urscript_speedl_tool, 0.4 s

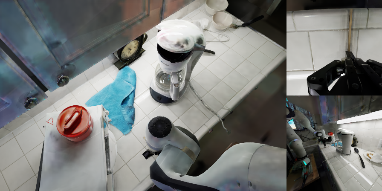R 44 882 177, 1 100 0, -78 0 -62, 3. Camera 907, -1 89 46, 100 1 0

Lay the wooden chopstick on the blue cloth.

speedl(in_tool([-0.114, -0.013, -0.023, -0.06, 0.00, -0.04]), a=5)
rq_move(255)
